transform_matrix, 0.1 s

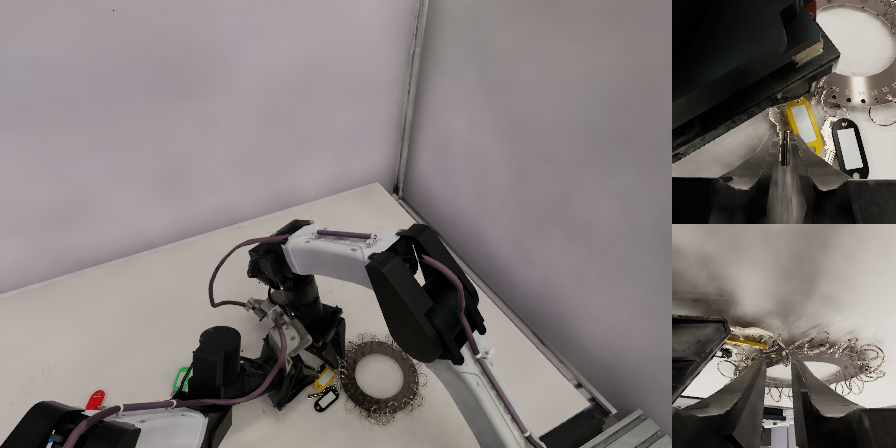R 342 -182 31, -16 -11 -98, 56 -83 0, 21. L 337 -136 22, 9 -94 -33, -99 -11 2, 6. Camera -33 0 714, 67 -33 -66, -44 -90 0
right matrix: 0.813 0.561 -0.156 0.342 0.550 -0.828 -0.107 -0.182 -0.190 0.001 -0.982 0.031; gripper: 0.021
left matrix: 0.055 -0.994 0.093 0.337 -0.324 -0.105 -0.940 -0.136 0.944 0.022 -0.328 0.022; gripper: 0.006

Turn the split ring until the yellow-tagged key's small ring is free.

right matrix: 0.818 0.551 -0.162 0.348 0.541 -0.834 -0.106 -0.185 -0.194 -0.001 -0.981 0.037
left matrix: 0.055 -0.994 0.093 0.338 -0.324 -0.105 -0.940 -0.138 0.944 0.022 -0.328 0.022; gripper: 0.000
